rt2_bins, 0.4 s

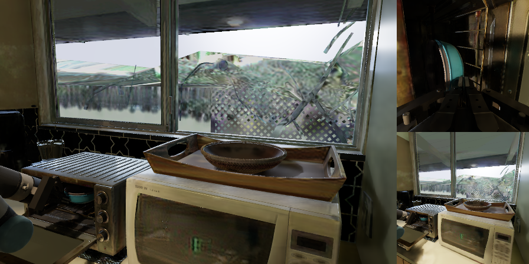R 526 197 176, 82 10 -56, -56 -7 -83, 1. Camera 25 -595 546, 86 48 -16, 49 -87 1

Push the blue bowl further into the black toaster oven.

0 116 126 135 128 130 128 254
